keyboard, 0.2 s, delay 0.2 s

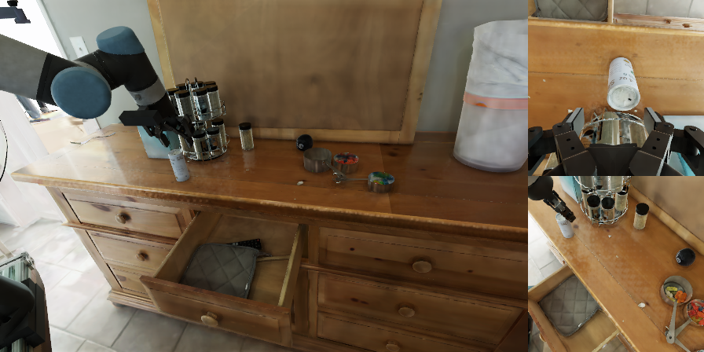R -274 288 675, 8 94 33, -97 0 23, 68. Camera 405, -5 53 85, 100 9 0

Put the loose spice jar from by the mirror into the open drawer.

> d28 r4 w13 k1 q12
